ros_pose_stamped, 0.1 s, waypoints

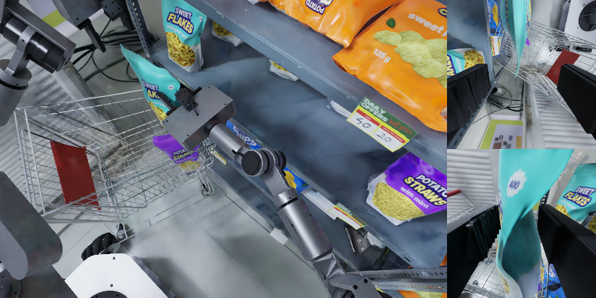R 461 131 233, 12 96 -26, 99 -10 8, 41. L 441 261 350, 0 0 -100, -100 -3 0, 71. Camera 242 -239 809, 30 27 -91, 67 -75 0
right_pose: {position: {x: 0.4610, y: 0.1309, z: 0.2333}, orientation: {x: -0.573, y: -0.549, z: -0.473, w: 0.383}}
right_gripper: {position: 0.0413}
left_pose: {position: {x: 0.4407, y: 0.2612, z: 0.3501}, orientation: {x: 0.719, y: -0.696, z: -0.001, w: 0.001}}
left_gripper: {position: 0.0714}

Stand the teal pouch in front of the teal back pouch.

right_pose: {position: {x: 0.4685, y: 0.1295, z: 0.2350}, orientation: {x: -0.571, y: -0.546, z: -0.476, w: 0.385}}
right_gripper: {position: 0.0000}
left_pose: {position: {x: 0.4404, y: 0.2580, z: 0.3494}, orientation: {x: 0.720, y: -0.694, z: -0.003, w: 0.002}}
left_gripper: {position: 0.0717}
